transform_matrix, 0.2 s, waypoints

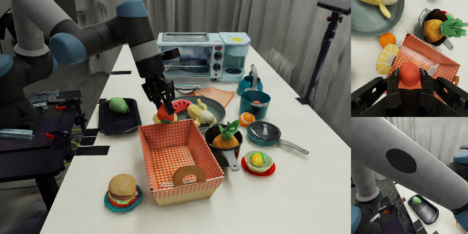R 543 -293 163, 25 -29 -92, 45 -81 38, 38. Camera 450 -928 542, 16 83 -54, 98 -19 0
matrix: 0.858 0.449 0.250 0.543 0.509 -0.810 -0.292 -0.293 0.071 0.378 -0.923 0.163; gripper: 0.038

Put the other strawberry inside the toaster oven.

matrix: 0.753 0.574 0.323 0.566 0.627 -0.774 -0.086 -0.220 0.201 0.267 -0.942 0.171; gripper: 0.000
